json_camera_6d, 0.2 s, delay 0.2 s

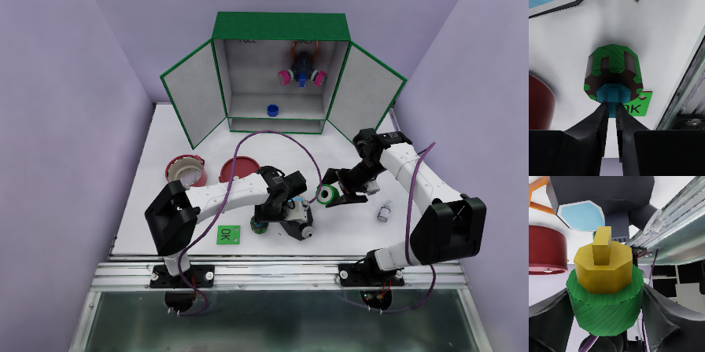R 192 61 754, -48 58 66, 27 81 -52, 62. L -14 144 802, 0 50 87, 0 87 -50, 9. Camera 850, 0 -49 -87
{"right": {"position": [0.192, 0.061, 0.754], "rotation": [0.836, 0.065, 0.546, 0.273, 0.812, -0.515], "gripper": 0.062}, "left": {"position": [-0.014, 0.144, 0.802], "rotation": [1.000, -0.005, -0.001, 0.004, 0.866, -0.501], "gripper": 0.009}}

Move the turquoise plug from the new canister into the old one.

{"right": {"position": [0.192, 0.061, 0.754], "rotation": [0.835, 0.064, 0.546, 0.275, 0.812, -0.516], "gripper": 0.021}, "left": {"position": [-0.013, 0.148, 0.810], "rotation": [1.000, -0.011, -0.002, 0.009, 0.867, -0.499], "gripper": 0.000}}
